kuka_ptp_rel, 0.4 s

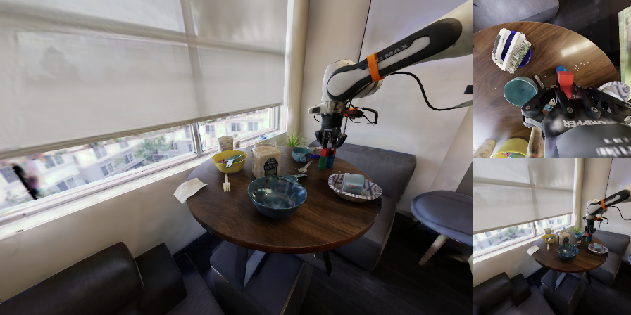R joints -3 11 -15 -104 2 113 -84, 575 -179 79, -3 -1 -100, -92 39 3, 30. Camera 372 550 348, 69 -62 -38, -69 -72 -7

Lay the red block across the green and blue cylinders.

PTP_REL {A1 0.19, A2 -0.06, A3 -0.18, A4 -0.13, A5 -0.05, A6 0.07, A7 -0.02}
GRIP(0.0)
